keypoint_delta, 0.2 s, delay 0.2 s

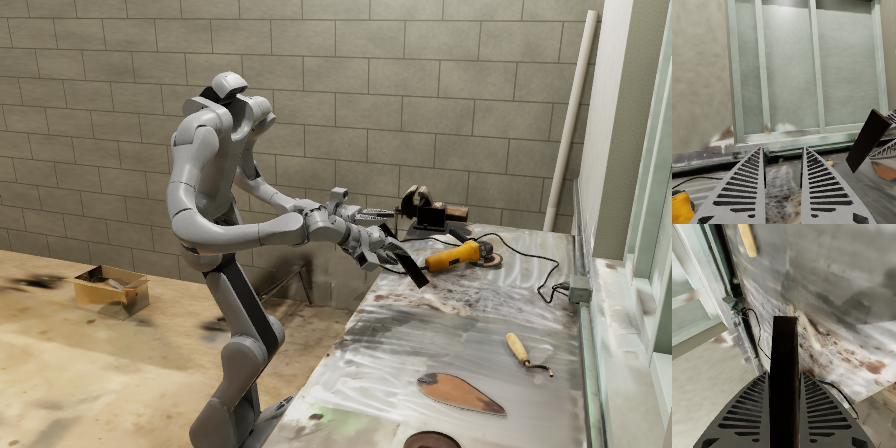R 190 697 1626, 71 49 51, -66 72 23, 38. L 170 661 1870, 86 -10 -51, -50 8 -86, 49. Camera 911, 0 34 94, 100 0 0

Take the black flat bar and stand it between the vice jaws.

R506509550484505511536449501 L479504494474486479490476478
